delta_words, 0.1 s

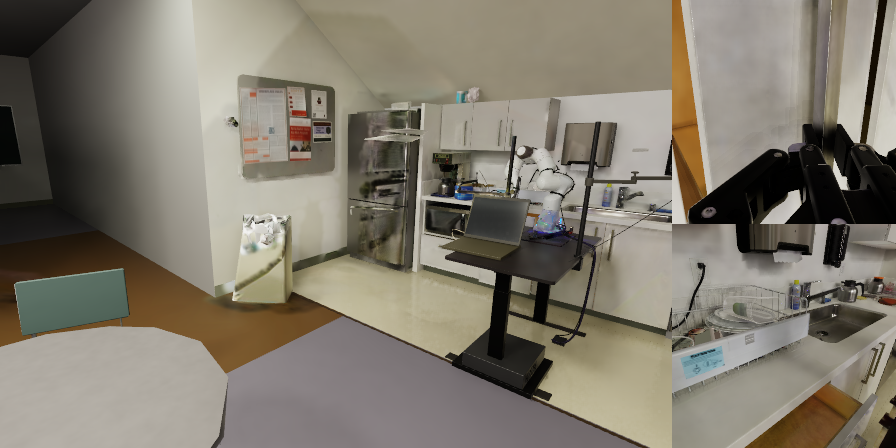R 1434 705 3099, 58 56 60, -39 83 -40, 18. Camera 587, 0 23 97, 100 0 0

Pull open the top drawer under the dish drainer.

R left 24 near 24 tipaway 0 close 18
